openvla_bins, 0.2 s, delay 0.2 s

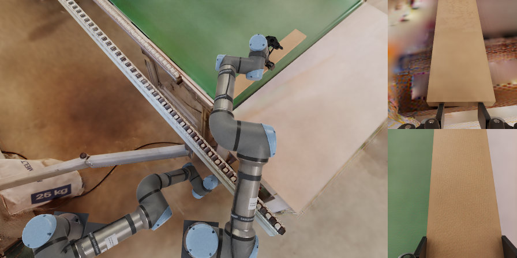R 396 -368 1338, 36 6 93, 68 67 -31, 82. L 257 290 1615, 54 -6 84, 58 75 -33, 43. Camera 1606, 0 -41 -91

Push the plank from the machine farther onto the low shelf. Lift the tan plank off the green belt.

128 128 128 128 128 128 121 128 128 128 128 128 128 128
